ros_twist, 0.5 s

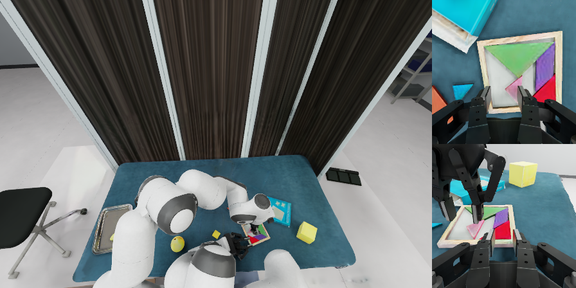R 242 -181 25, 30 -89 -35, -95 -32 0, 26. L 322 -208 39, 5 0 -100, -97 -23 -5, 37. Camera -47 -15 1090, 69 -1 -72, -2 -100 -1

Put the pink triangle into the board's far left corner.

right_twist: {linear: {x: 0.000, y: 0.000, z: 0.000}, angular: {x: 0.01, y: 0.00, z: 0.00}}
right_gripper: {position: 0.026}
left_twist: {linear: {x: -0.004, y: -0.001, z: -0.002}, angular: {x: -0.01, y: 0.01, z: -0.02}}
left_gripper: {position: 0.037}
